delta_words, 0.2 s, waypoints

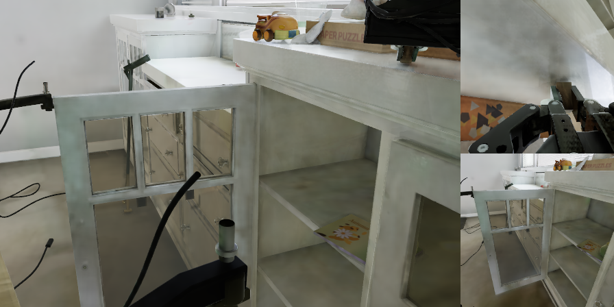R 269 68 656, 23 66 72, -95 -2 32, 16. Camera 470, 0 33 94, 100 0 0

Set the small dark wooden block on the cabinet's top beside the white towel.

R right 6 away 4 tipright 1 open 34
